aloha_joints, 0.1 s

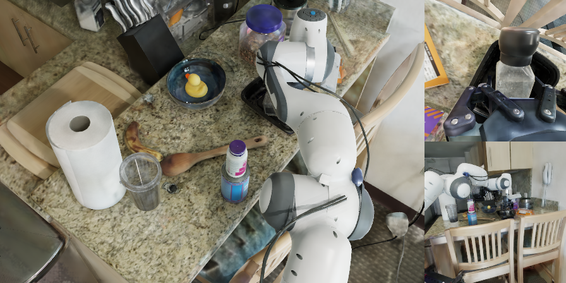R joints -33 49 21 -56 -16 102 -77, 710 -285 46, -2 -2 -100, -87 50 1, 78. Camera -87 154 1124, 56 -13 -82, -23 -97 0
[-0.577, 0.859, 0.359, -0.978, -0.273, 1.786, -1.338, 0.88]

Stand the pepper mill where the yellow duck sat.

[-0.572, 0.871, 0.358, -0.956, -0.275, 1.769, -1.340, 0.43]
